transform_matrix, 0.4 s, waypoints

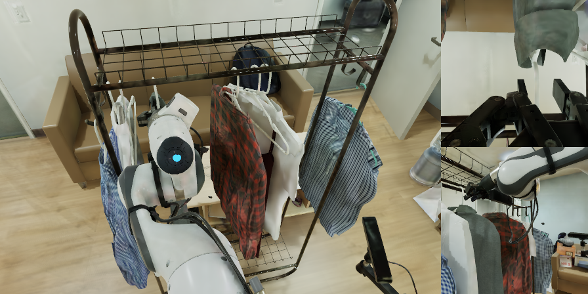R 798 179 931, 94 6 -34, -6 100 0, 36. Camera 98 157 1426, 71 -16 -69, -22 -98 0
matrix: -0.342 -0.061 0.938 0.798 -0.020 0.998 0.057 0.179 -0.940 0.000 -0.342 0.931; gripper: 0.036

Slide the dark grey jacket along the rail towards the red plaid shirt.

matrix: -0.343 -0.065 0.937 0.854 -0.018 0.998 0.062 0.184 -0.939 0.004 -0.343 0.931
